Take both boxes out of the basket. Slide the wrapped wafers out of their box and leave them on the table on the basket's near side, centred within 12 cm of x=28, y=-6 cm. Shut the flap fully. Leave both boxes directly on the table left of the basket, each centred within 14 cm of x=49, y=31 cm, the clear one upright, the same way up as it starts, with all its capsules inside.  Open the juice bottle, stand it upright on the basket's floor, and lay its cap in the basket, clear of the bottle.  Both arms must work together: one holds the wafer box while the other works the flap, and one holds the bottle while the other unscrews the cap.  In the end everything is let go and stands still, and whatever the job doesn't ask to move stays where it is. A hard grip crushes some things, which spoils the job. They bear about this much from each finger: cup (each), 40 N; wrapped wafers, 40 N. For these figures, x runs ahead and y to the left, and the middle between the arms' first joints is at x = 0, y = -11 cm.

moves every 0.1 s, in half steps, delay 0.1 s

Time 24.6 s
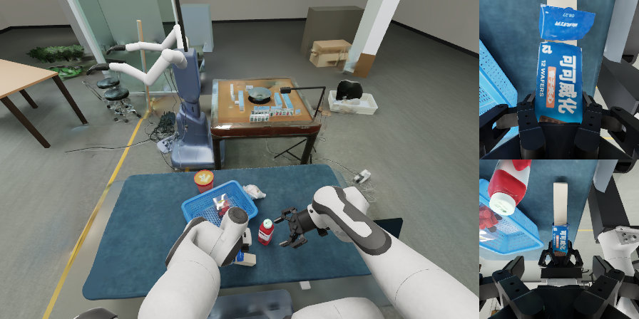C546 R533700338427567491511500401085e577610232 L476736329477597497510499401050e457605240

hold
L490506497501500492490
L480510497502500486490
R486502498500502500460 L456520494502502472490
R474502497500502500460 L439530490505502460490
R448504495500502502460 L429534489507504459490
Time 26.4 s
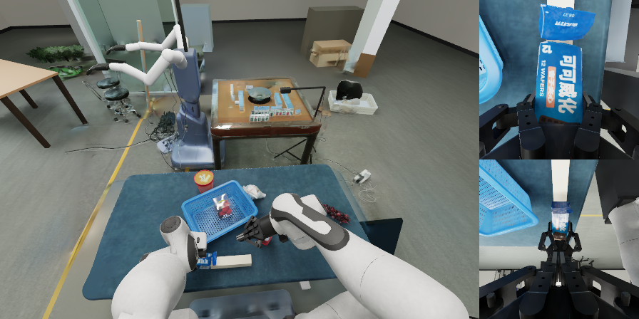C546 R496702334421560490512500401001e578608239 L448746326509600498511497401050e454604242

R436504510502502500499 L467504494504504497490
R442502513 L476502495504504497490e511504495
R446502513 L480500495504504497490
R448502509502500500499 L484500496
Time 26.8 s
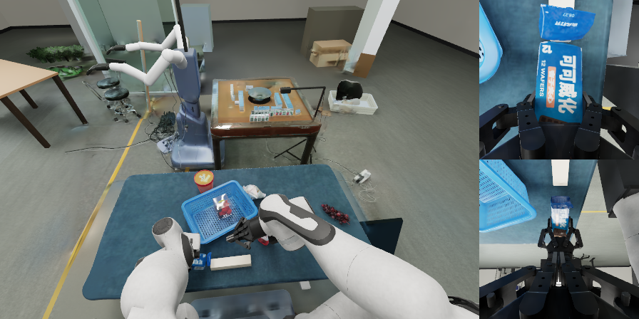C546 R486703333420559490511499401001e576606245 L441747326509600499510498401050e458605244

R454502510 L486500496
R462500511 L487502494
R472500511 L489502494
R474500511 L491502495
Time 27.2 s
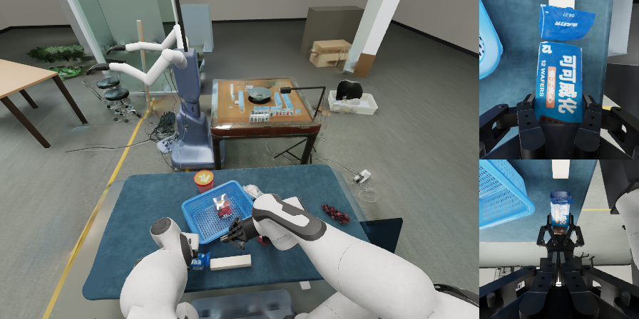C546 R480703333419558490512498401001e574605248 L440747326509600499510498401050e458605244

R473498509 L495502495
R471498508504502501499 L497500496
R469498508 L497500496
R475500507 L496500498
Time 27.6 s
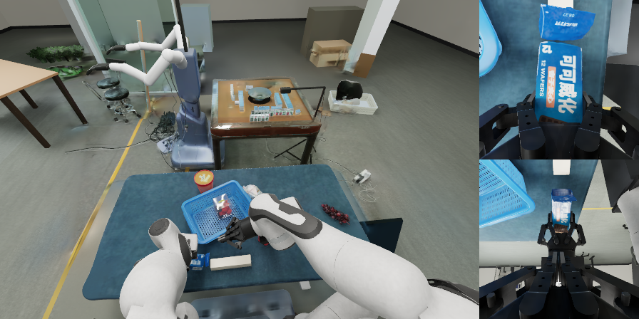C546 R478703333419558490511498401001e574604249 L439747325510599499510498400050e458605244

R483500508
R487500508 Le511504495
R489498509 Le510502497
R491498509
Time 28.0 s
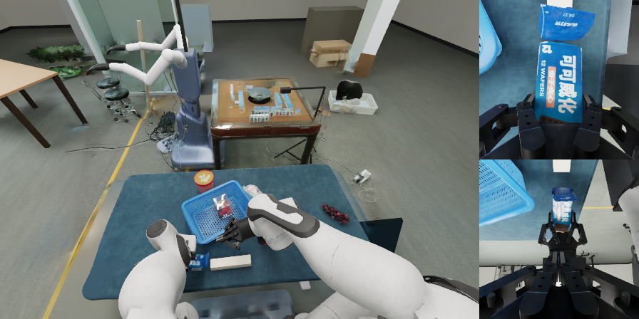C546 R476704333419557490511498401001e573604250 L439747325511599500509499400050e459605244

R491498509
R491498507
R493498505
R498498504
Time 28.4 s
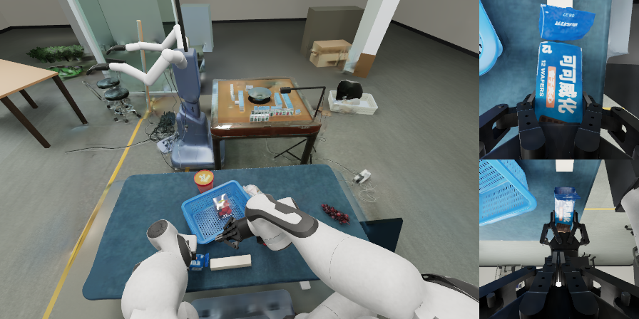C546 R476704333419558491511500401001e573604251 L439747325511599501509500400050e459605243

hold
hold
hold
hold
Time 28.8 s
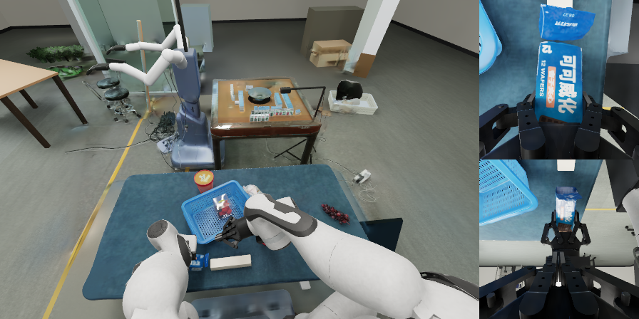C546 R475703334419558491511500401001e573604252 L439747325511599500509499400050e460606243

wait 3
R488498498 L498486502
R474498499 L492474501
R456496500502500500499 L482448502500500498490
R439496502504500499499 L469424504501500494490
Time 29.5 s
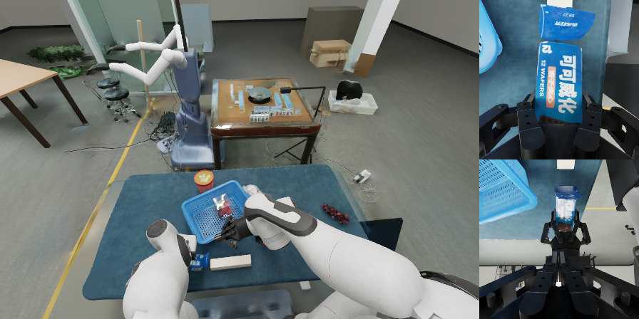C546 R474703334419558491511500401001e573604252 L439746325511599500510499400050e461606242

R441500503 L465418506
R431500503506500499499 L456420516502500482490
R425500504506502499499 L451428524504502470490
R417502505508502499499 L448444532504502456490
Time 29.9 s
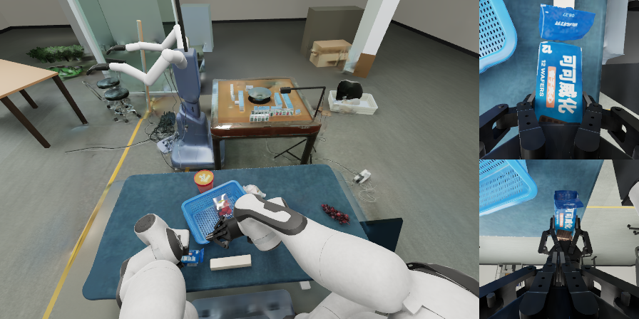C546 R465702333419558492510502401001e570603255 L435736326517599502510500401050e464609235

R413502505508500499499 L445458539502502450490
R411506505506500499499 L453474538500502454490
R412508507506500499499 L461488535497504457490
R414514507 L476498527496504471490
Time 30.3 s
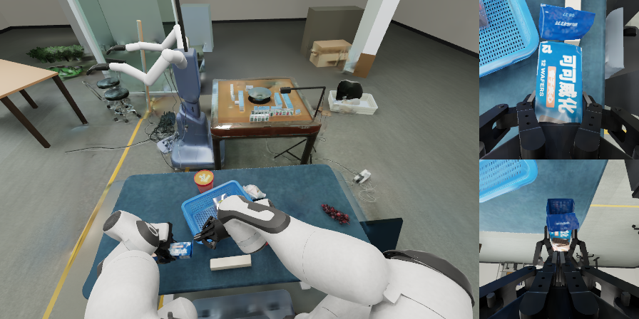C546 R454701333419558495510504401001e565602260 L428728331537593507511503401050e459606240

R414520507 L488504519494504481490
R423528506 L494506511495504489490
R429536505 L499504506497504494490
R451546508 L498500502497502496490
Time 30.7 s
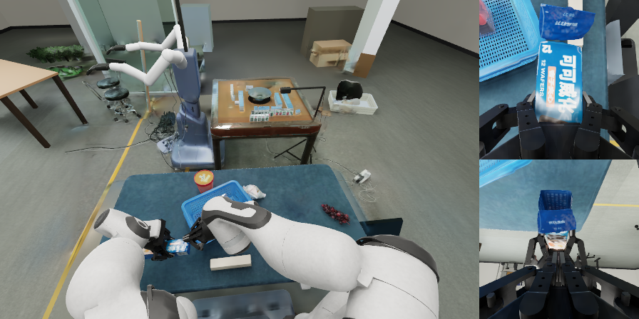C546 R443703333419558495510505401001e558603266 L426728333545589506511501401050e453604247

R470552510
R496548512
R516538514 L496502501
R530526514 L496504499
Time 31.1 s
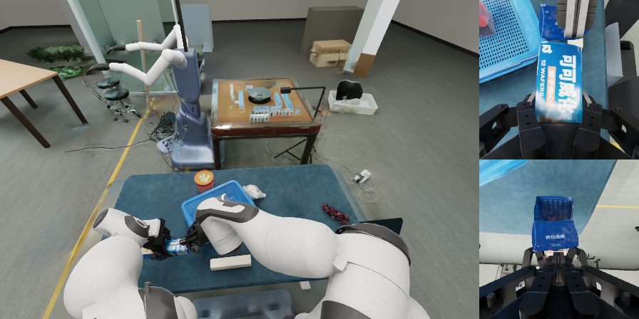C546 R439710333419559495510505401001e552603272 L426728333546589506511501401050e452603248

R544516516
R549518512
R554522507
R546528502
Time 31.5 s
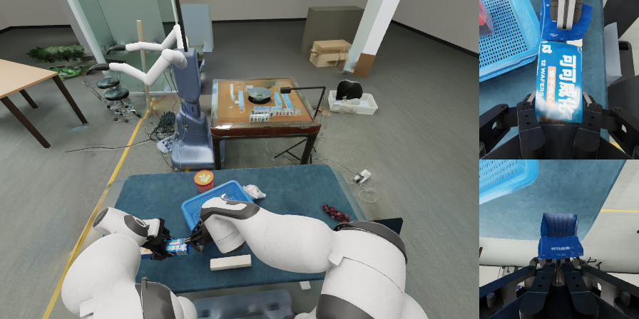C546 R443715335420560496509506401001e551604273 L425728333547588504510499401050e450603249

R538532501499496506499
R522536499499496506499
R512544500
R504548499
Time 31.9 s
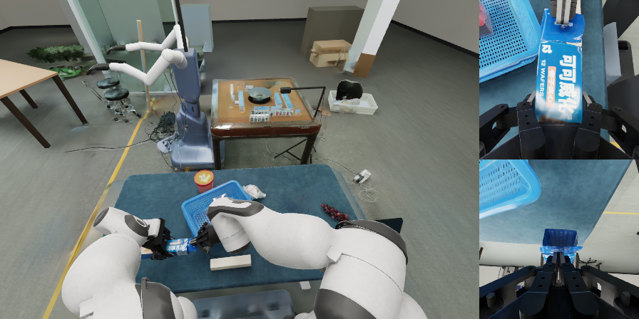C546 R448719336420560497509506401001e551604274 L425728333547588504509499400050e450603249

R498550500
R498536502 Le514502502
R493528505 Le514502502
R491522507501498506499
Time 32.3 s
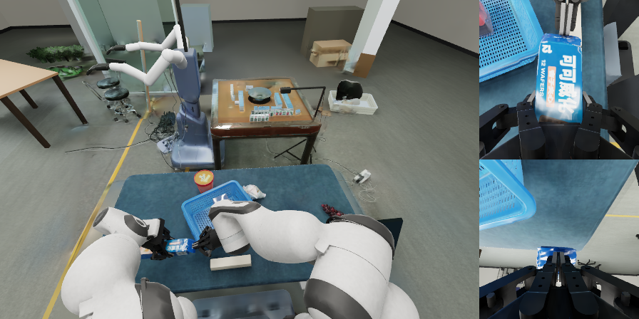C546 R449726335420560496510506401001e548605278 L425728333546588504510499400050e450603249

R491516509501498506499
R487512508501498506499 L504498501
R483510508499498506499 L504498501
R481506506499500506499 L504498501
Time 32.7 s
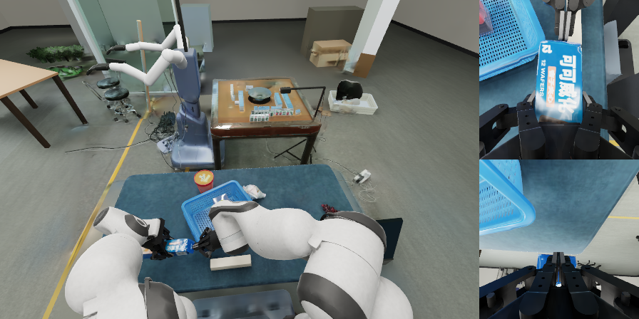C546 R448729335421561496510507401001e546606280 L425728333546589504510499400050e452603250

R477504505499500506499
R473502503499498506499
R478500499499498506499
R480498499499498506499
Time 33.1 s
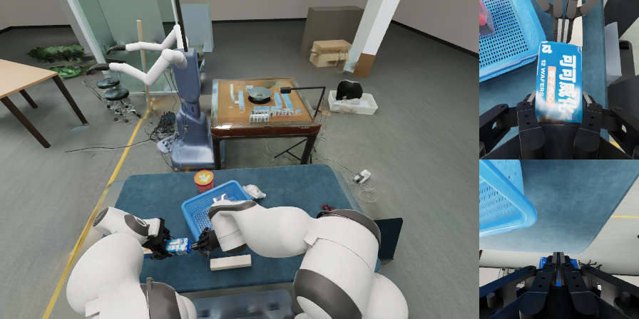C546 R447731336420560496509506401001e545606282 L425728334546589505510500401050e452603249

R484496498
R486494498
R486494498
R486494498
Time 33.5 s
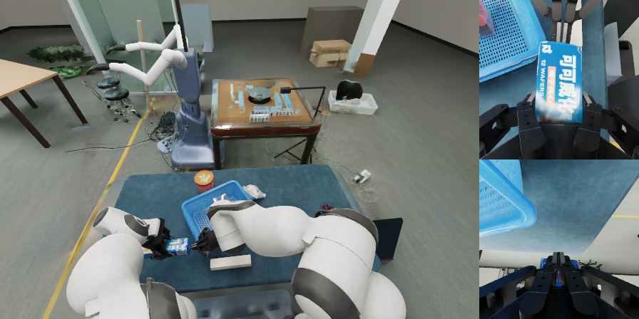C546 R446731336420560496509506401001e544607282 L425728334546589504510500400050e452603249

R488494498
R492496499
R494496499
R496496499
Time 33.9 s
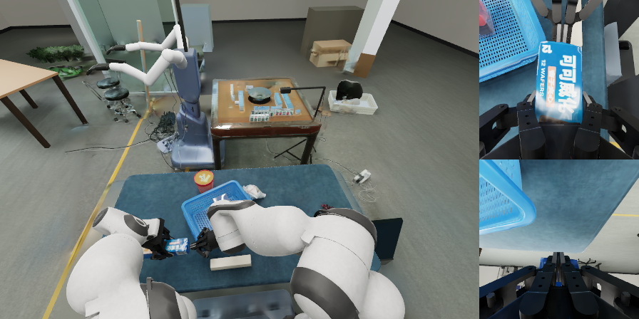C546 R445731336419559496509506401001e544607283 L425728333546589505510500401050e452603249

R496496499
R496496499 L504502499
R496496499 L504502499
R496496499 L504502499
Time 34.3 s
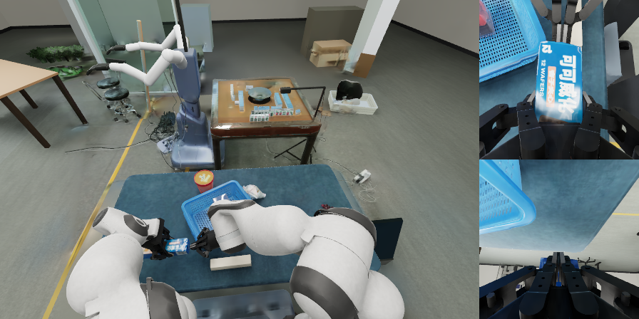C546 R445731336419558496510506401001e544607283 L425728333546589505510500401050e452603249

R496496499 L504502499
R496496499 L504502499
R496496499 L504502499
R510492501 L504502499
R522486501 L504502499
R550476504500500500540 L496502503
R578464508500500500540 L489502509
R596458508502498498540 L484502512
R612452506501500496540 L464500528
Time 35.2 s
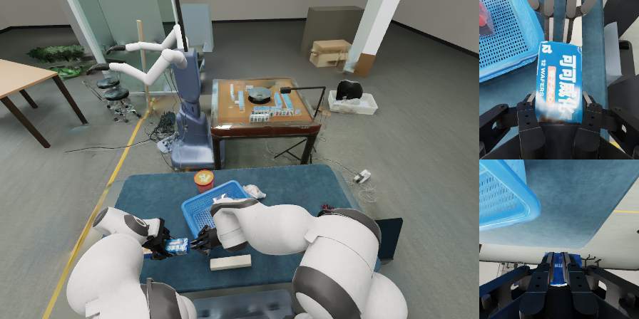C546 R447728338417556496510507401016e546606282 L425728333546589505510500400050e452603250

R619446503499500494540 L445498539
R619442499497500494540 L427496553
R599454495497502494540 L425498547
R598454494497502494540 L415500552
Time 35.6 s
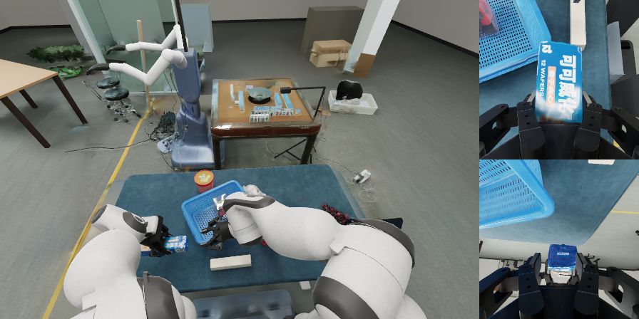C546 R458720341417556496511509401048e554603275 L422727337546588505510500400050e450603252

R600456493495500493532 L408500557
R607452498495500493524 L397498563
R595464498495502493516 L410500555
R598468503495498493508 L410510553
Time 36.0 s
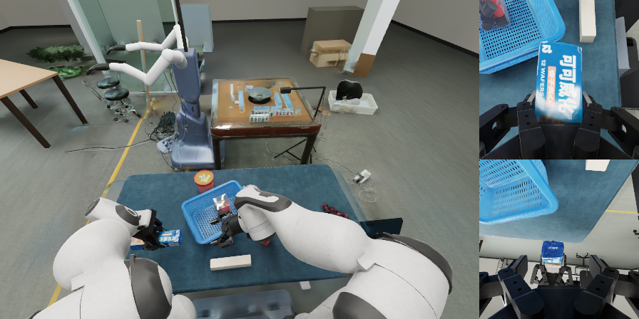C546 R468712344417556495511509401081e561602267 L414726343546589505510501401050e443602259

R602474503495494493500 L411518551
R610476510493492495500 L404524554
R596484508493496495500 L413522547
R595492514493492495500 L422542540
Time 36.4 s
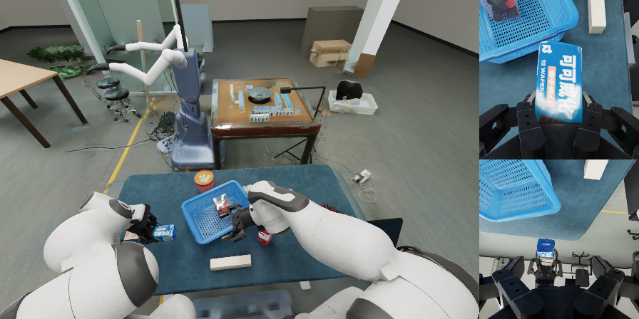C546 R479706347417555492515508402085e566602262 L406727349547588505510500401050e435603266

R594498518493488495500 L433558532
R601500527493482495500 L438574528
R585504527493486495500 L445564523
R586514533493484495500 L449568518
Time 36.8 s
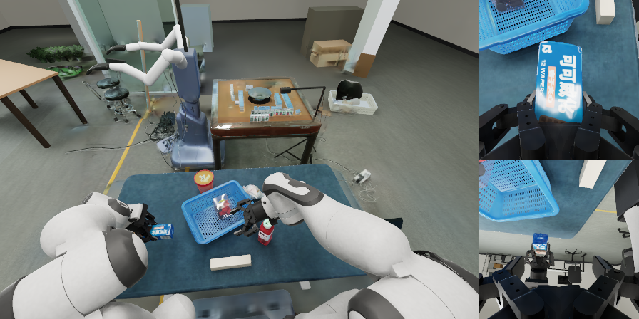C546 R490702350417554485521507403085e568602263 L401734353547588505510500401050e428605273

R588522538493480495500 L454570514
R597526543493476495500 L456578512
R584528539495480495500 L460566511
R585530541495478495500 L462568511
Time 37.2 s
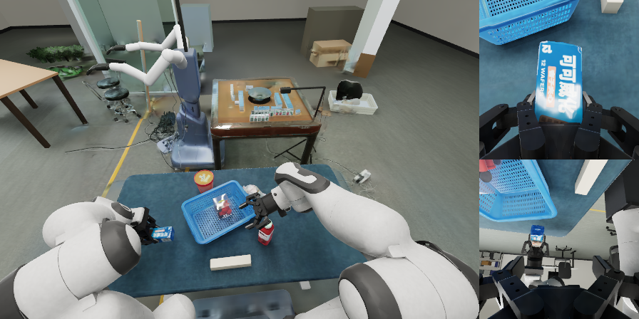C546 R500701355417552477530506405085e567602270 L400743353548588504510499401050e422608278

R588528540493476493500 L464570514
R597526543493474493500 L466578516
R586526537495478493500 L468566516
R590528540495478493500 L469560518
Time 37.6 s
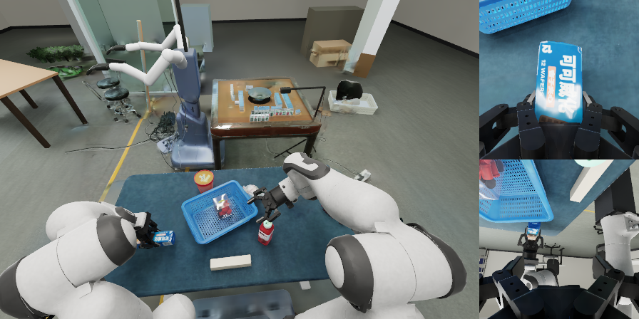C546 R510701361419550468540505408085e565604281 L399752352547588503509498400050e417610283

R594528540493476493500 L471552520
R601526543493474495500 L471550520
R588526538493478493500 L473540521
R592528540493478493500 L473536521
